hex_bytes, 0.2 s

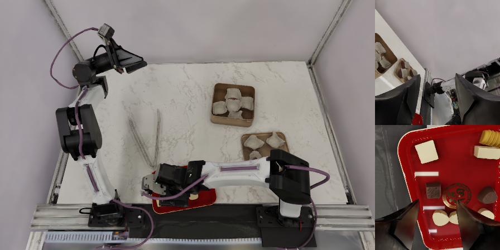R -68 906 228, -42 91 2, -1 -3 100, 55. L -179 617 604, 95 -18 25, -3 -87 -50, 51. Camera 969, -3 87 49, 100 3 0

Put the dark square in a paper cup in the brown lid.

7FB8068068008008005B7800800800800800800662
